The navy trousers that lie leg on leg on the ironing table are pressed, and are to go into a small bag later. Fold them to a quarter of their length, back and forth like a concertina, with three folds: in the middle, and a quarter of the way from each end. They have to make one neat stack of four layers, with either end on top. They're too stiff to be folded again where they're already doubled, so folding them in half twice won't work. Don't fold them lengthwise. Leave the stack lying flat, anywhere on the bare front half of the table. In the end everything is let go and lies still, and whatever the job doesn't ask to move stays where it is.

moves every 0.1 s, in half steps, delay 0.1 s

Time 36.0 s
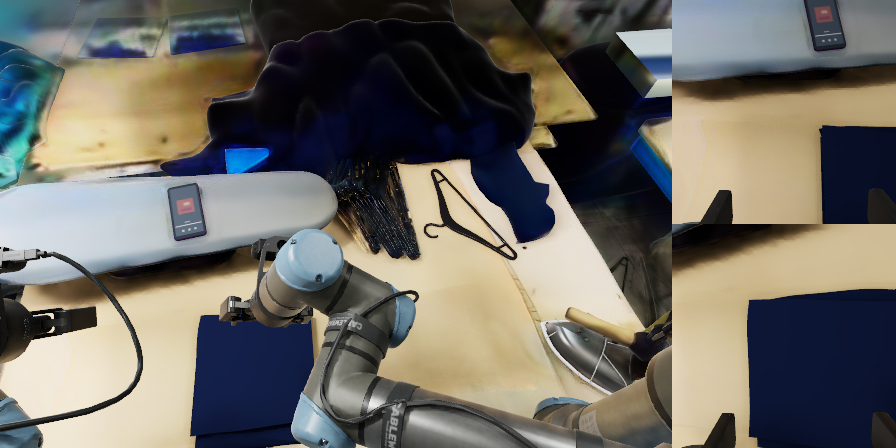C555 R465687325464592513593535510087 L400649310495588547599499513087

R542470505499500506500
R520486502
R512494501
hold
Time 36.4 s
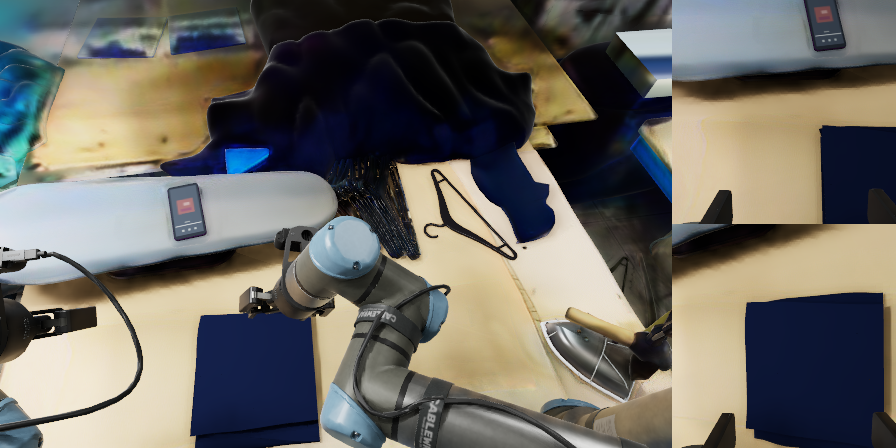C555 R471683325461591513592537510087 L400649310495588547599499513087

hold
hold
hold
hold
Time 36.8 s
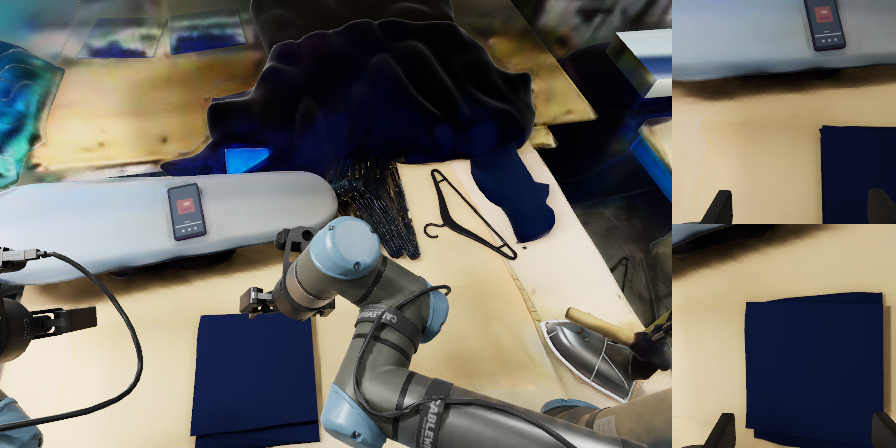C555 R472683325461591513592537510087 L400649310495588547599499513087

hold
hold
hold
hold
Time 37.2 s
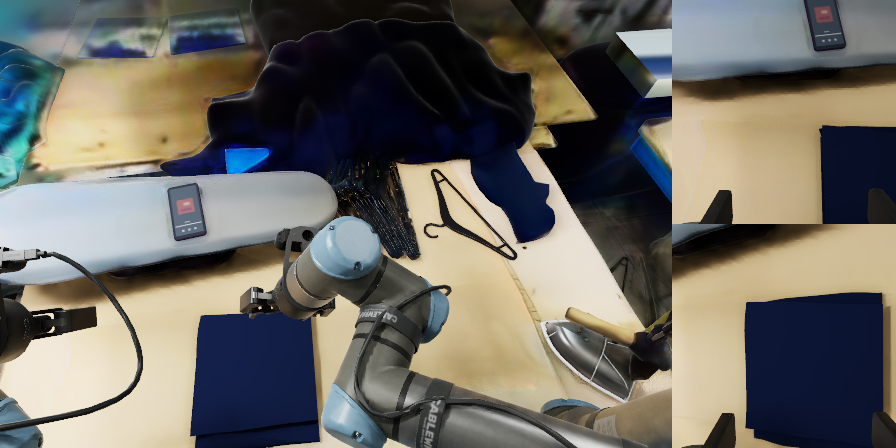C555 R472683325461591513592538510087 L400649310495588547599499513087

hold
hold
hold
hold
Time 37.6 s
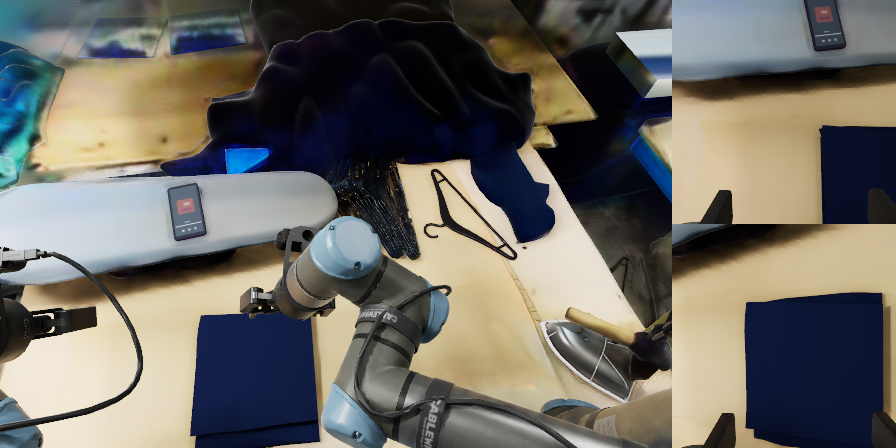C555 R472683325461591513592538510087 L400649310495588547599499513087

done
